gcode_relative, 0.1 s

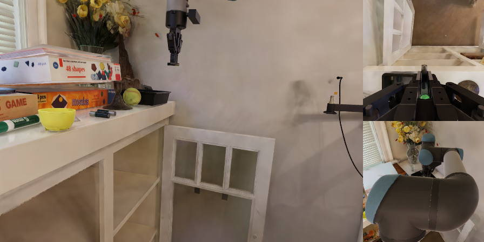R 479 -538 176, 0 0 -100, 25 97 0, 9. Camera 458 325 103, -2 -98 -18, -100 1 6

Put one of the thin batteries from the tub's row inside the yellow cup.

G91 G1 X29.4 Y38.4 Z-10.2 A0.0 B0.0 C0.0 S0.0
